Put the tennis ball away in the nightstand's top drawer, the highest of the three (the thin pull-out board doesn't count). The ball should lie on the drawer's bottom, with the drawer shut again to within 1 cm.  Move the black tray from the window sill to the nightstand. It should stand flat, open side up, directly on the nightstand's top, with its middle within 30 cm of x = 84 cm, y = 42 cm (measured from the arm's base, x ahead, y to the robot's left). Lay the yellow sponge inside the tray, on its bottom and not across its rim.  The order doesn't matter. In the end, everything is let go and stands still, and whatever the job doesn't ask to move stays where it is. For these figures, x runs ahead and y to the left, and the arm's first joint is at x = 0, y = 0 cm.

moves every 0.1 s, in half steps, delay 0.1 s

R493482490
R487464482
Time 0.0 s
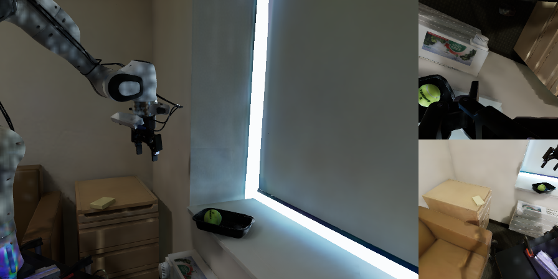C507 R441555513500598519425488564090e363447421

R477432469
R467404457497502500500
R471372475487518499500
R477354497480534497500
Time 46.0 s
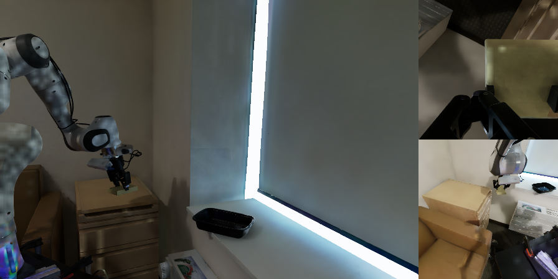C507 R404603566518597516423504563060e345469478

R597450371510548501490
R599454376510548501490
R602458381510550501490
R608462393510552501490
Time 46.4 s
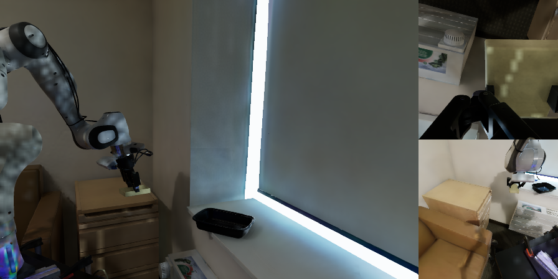C507 R422598547522597511441505581060e349463472

R613466401510554501490
R622472415510554501490e552484481
R631480423509556503490e557496499
R643486436509560503490
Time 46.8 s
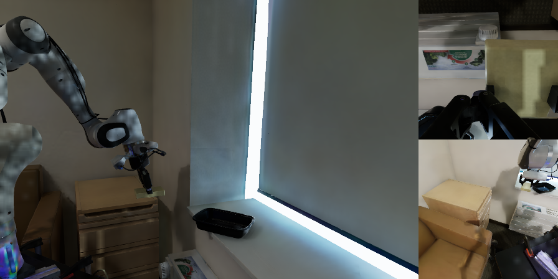C507 R441595531525597506465503594060e353462471

R658486450507562501490
R668492471506564500490
R672500487504566499490
R675510498501566499490
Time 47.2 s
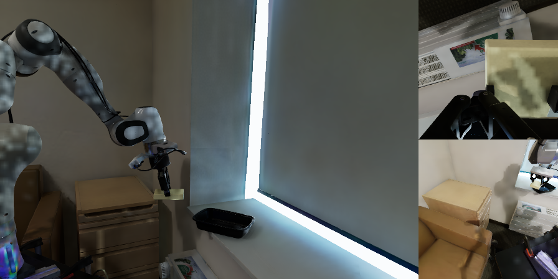C507 R464592521524597500495501600060e362465475

R678518503500566497490
R681524503499564496490
R681526503499562496490
R667530492501548496490
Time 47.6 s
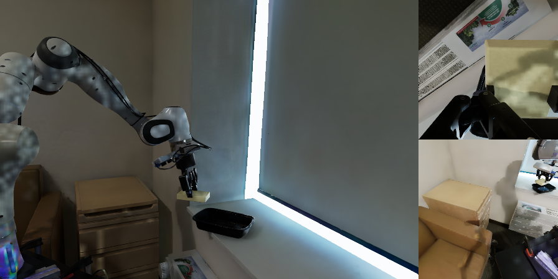C507 R488592518523597492527502596060e373477486

R653532484501536496490e613588521
R621530482503522497490
R597522483504512499490
R564510495506508500490
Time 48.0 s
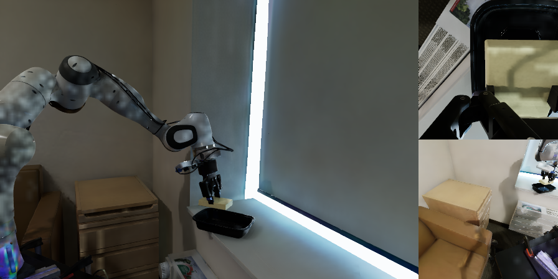C507 R508597513523596486543503590060e386489491

R537500508507504498490
R519494515507504498490
R512492517507502498490
R509494514507504498490
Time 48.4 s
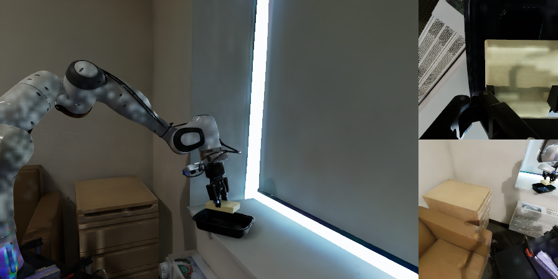C507 R513599512523596486544503590060e391492490

R510494510507504498490
R509496506506504500490
R507496504
R506496503
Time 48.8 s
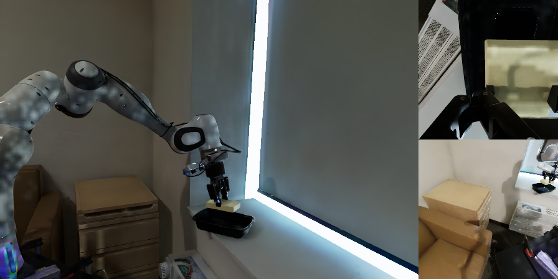C507 R514599513523596487545502589060e392492490

R500496503
R497496503
R494498503
R494498503
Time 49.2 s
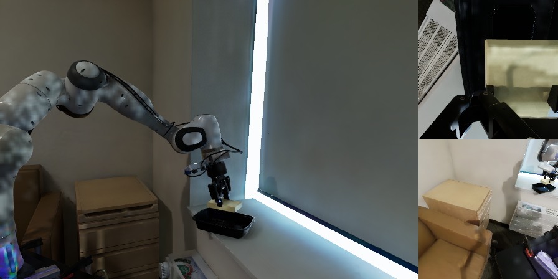C507 R515598513523597487545501589060e393492490

R496498501
R497496500
R497498497
R497498497
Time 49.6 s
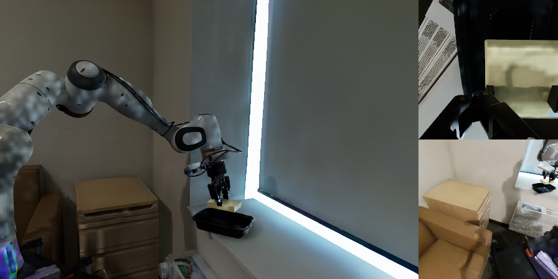C507 R514598514523597488545501589060e392492490

R496500496
R496502496
R497502494
R497502497
hold
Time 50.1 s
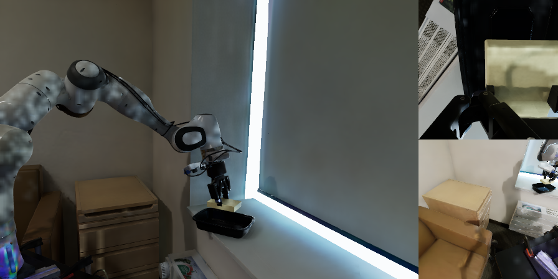C507 R514598514523597488545501589060e392492490

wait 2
R499516501
R499534501
R500554500
R506570500
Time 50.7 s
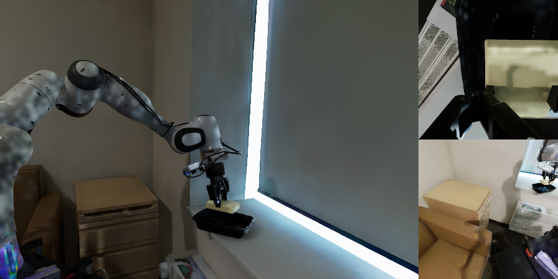C507 R513600514521597488545501589060e393492490

R514578497
R520584494
R523576494497498494490
R524568495497498494490
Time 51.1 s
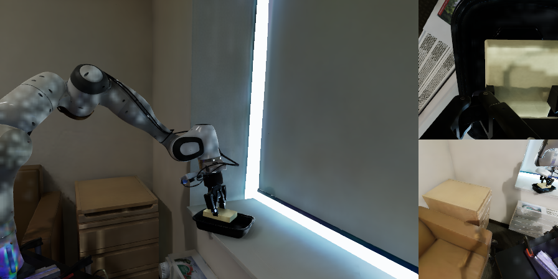C507 R511609514520597489546500589060e394495490

R525556497497498494490
R528548500497498494490
R528536502497496494490
R528526502497496494490
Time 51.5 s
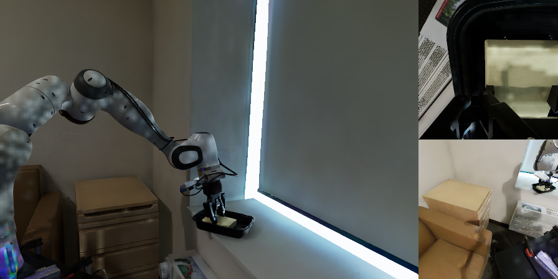C507 R510616513520597489546501589060e395498491

R528520502497496494490
R527518501
R527518501499498496526
R525518500499498496526
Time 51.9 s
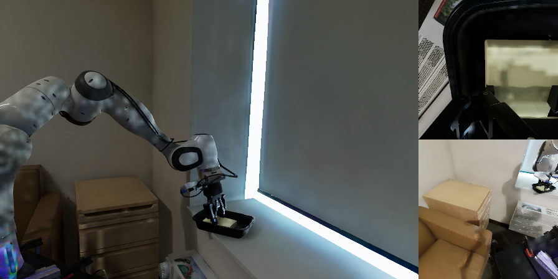C507 R511617514521597489546501589060e396500492

R524518498499498496526
R518514498497496497519
R510508501499496499510
R504500501
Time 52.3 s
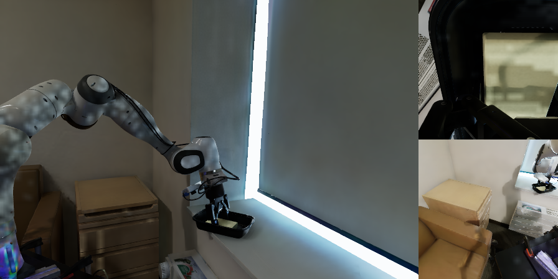C507 R514620513523597488546500589086e397503492

R499496501
R497492500
R497492497
R497494497
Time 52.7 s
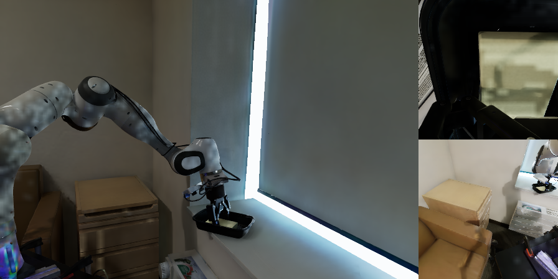C507 R514620514523597488545500589086e397504492

R496494496
R494494497
R494496497
R493496499
R493496499
R490480502
R486466503
R479438505
R469416506
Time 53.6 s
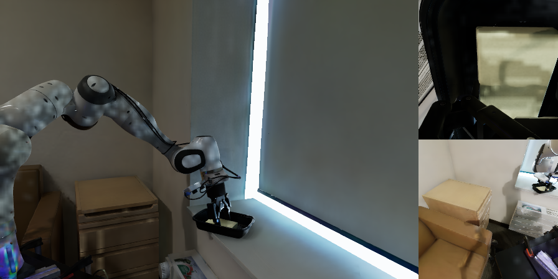C507 R515617514524596489545499589086e396502492

R455400501499502501500
R445394494
R436422463504502496477
R430452437510502490477
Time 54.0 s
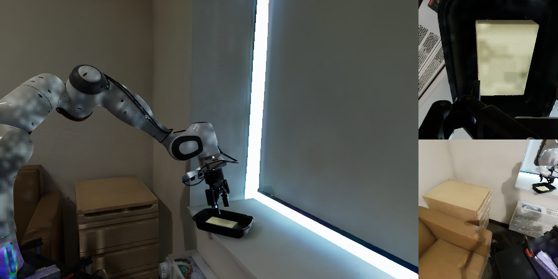C507 R513603516526596491545496589085e391494491

R431482413514502483461
R429502403517502480471
R435506415515502484470
R441504434515500487479
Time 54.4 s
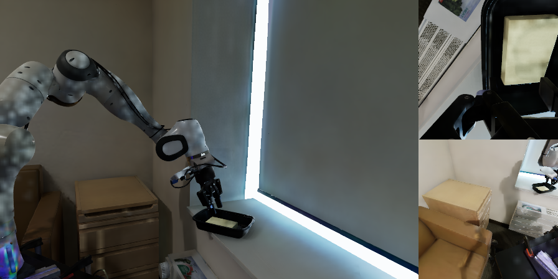C507 R507600504535594496545487588049e385483487

R459494465511498491489
R474488489510498496500
R489484503507498498500
R497486509
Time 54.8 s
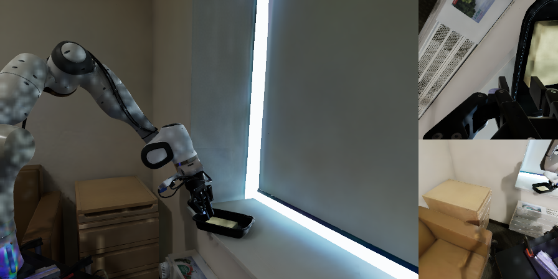C507 R500602497538592500545482588033e383477483

R502488507
R503492506
R503494503
R503496500
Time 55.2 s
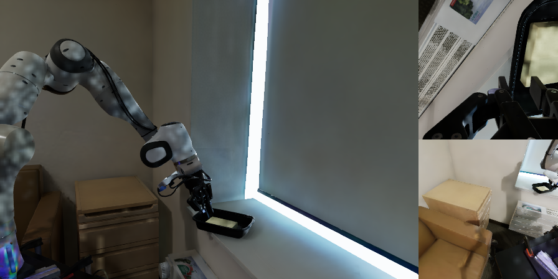C507 R500600498539592501544480587033e383476482

hold
hold
hold
hold
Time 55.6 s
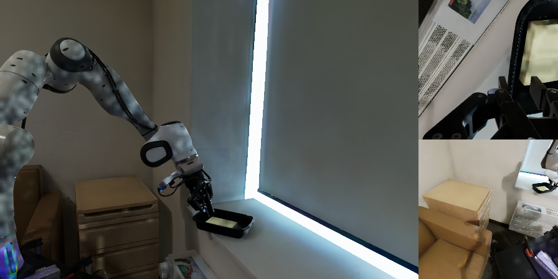C507 R500600498539592502544479587033e384475481

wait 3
R511514500499498499500
R521526501499496499500
R533544501
R544556501500496500500
R548562502
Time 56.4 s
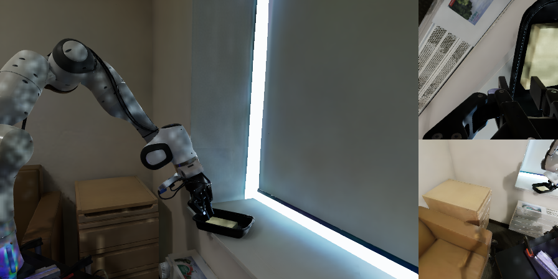C507 R501603498539592503542479588033e387476480

R548564502
R541562504
R535558507
R528548508
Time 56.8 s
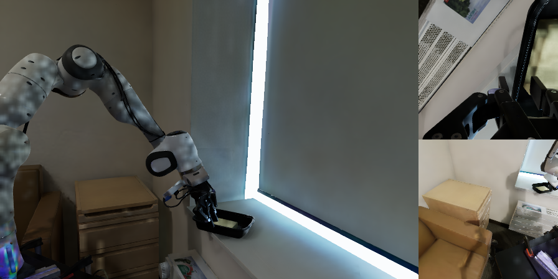C507 R505609498538592504542479588033e393480480

R524536507
R521528504
R517522503
R516520501499500499467
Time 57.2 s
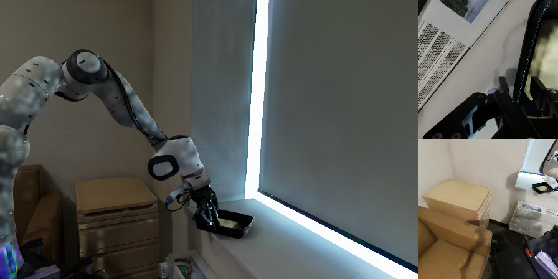C507 R506612498538592504541479589033e395482482

R516522501499500499467
R514522500497500500470
R514520500497502500480
R508516500497502500489
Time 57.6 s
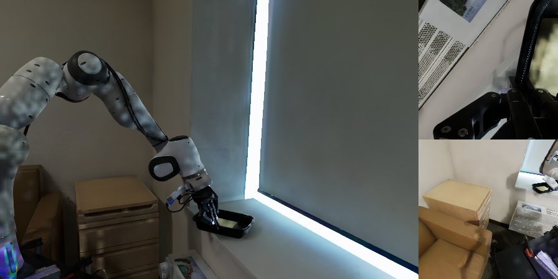C507 R508612499539592504541479589011e396483482

R503516497497502500489
R499516496497502500489
R497516494
R496516493
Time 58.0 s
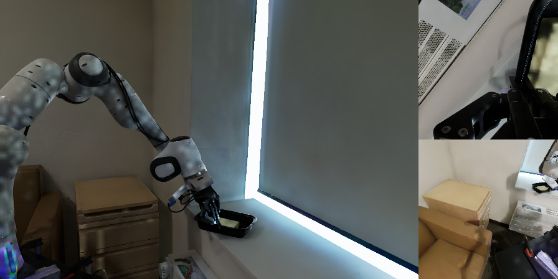C507 R509612499540592504541478588011e396484483

R496516493
R496516493
R496516493
R496516493
R496516493
R496516493
R496494493
R496474493
R493430493
R489390497
R449370509499492504490
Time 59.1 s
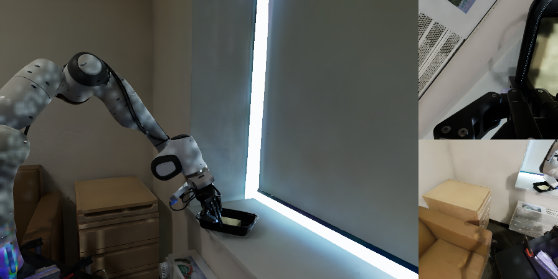C507 R511609498541591503540479589011e394483483

R405364520502484507490
R346402526503474511490
R302442528506466514490
R277476528504460516490
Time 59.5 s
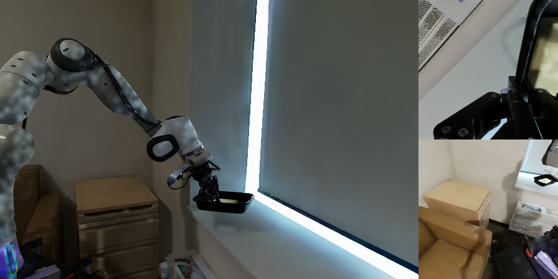C507 R505592503543590505531480593011e383474480

R273490524503454511490
R275492521503450508490
R278492521503448508490
R281490527504448510490
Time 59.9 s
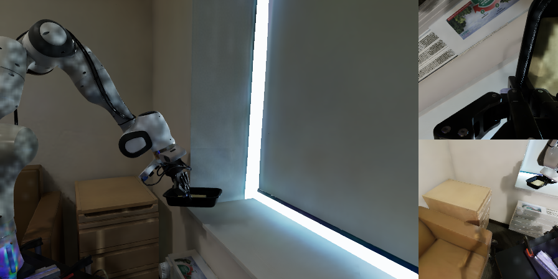C507 R478591510540591512511482598011e372462470

R284490532506448511490
R288494542506448511490
R293500552506448511490
R301504566506448511490
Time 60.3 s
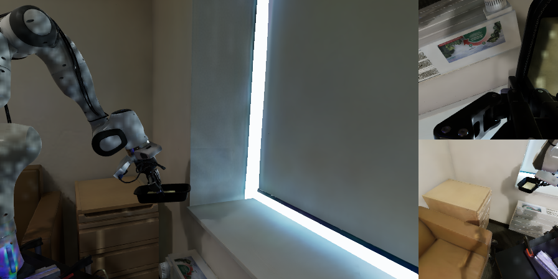C507 R452590518535591521486483598011e365455459

R314508576504450510490
R333510591504452510490
R349510604504452507490
R371508620503454506490
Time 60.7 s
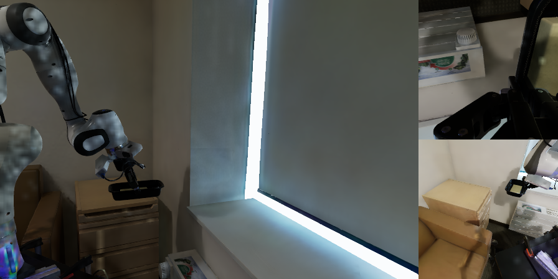C507 R426592532526592529463482591011e361453455

R390506636503456506490
R413508650500460503490
R428520654497464503490
R441530658494466503490
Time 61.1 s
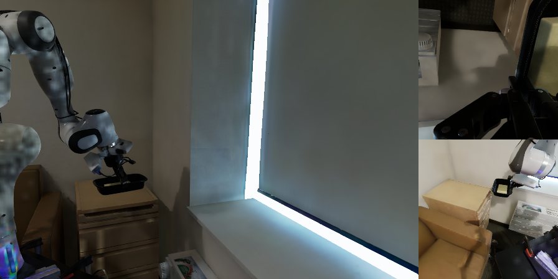C507 R408592553518591537443479580011e361456461

R448534662494466503490
R451536665494466503490e503568598
R451536668496466501490
R453534669494466500490
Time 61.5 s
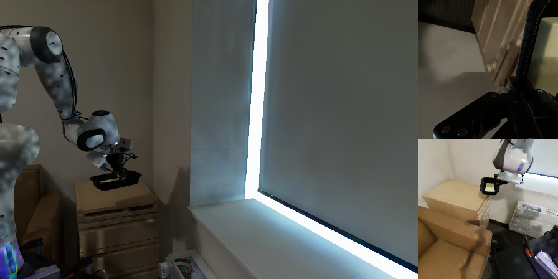C507 R399594577511591540431478569011e359463473

R453534669494466500490
R451534670494466500490
R450536672494466500490
R458552652496470499490
